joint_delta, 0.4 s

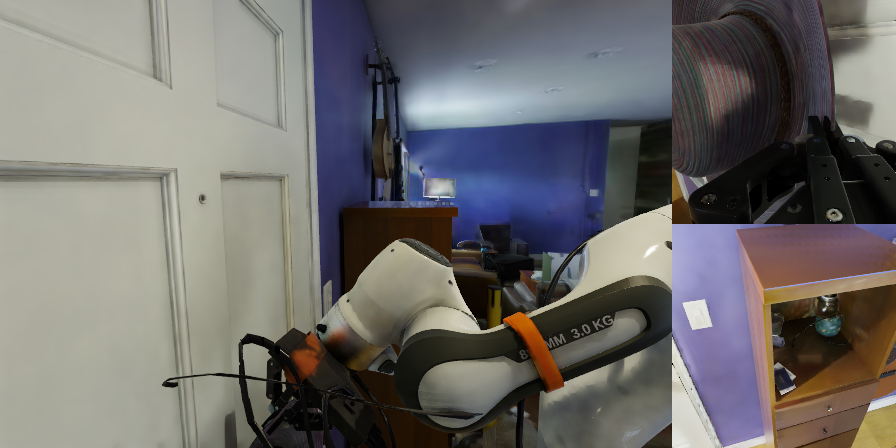R joints -4 -45 44 -156 35 155 96, -269 407 -254, -18 62 -77, -6 77 63, 7. Camera -625 97 100, 87 48 -13, 48 -88 -3

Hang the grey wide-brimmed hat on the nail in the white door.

R497511500514500498498493
